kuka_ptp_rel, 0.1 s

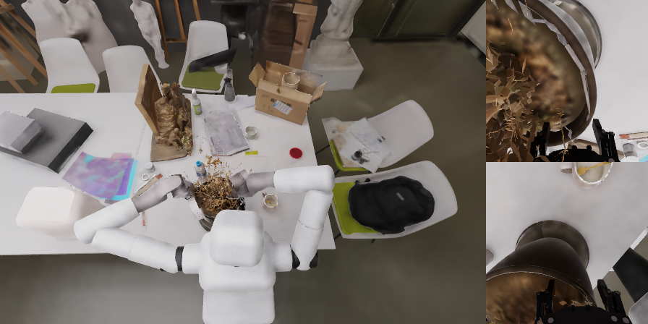R joints 137 10 -124 -112 -112 -37 -49, 279 -2 234, 1 5 -100, -87 -49 -3, 66. L joints -136 67 131 -131 -3 -9 -69, 329 198 230, 22 -12 -97, -37 91 -20, 66. Camera -113 -5 1343, 49 -2 -87, -2 -100 1

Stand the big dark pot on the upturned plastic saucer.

R: PTP_REL {A1 1.67, A2 0.62, A3 0.46, A4 -0.21, A5 0.25, A6 -0.58, A7 -1.41}
L: PTP_REL {A1 -0.96, A2 -0.27, A3 -0.89, A4 1.27, A5 -2.46, A6 -0.64, A7 -1.70}
L: GRIP(65.9)
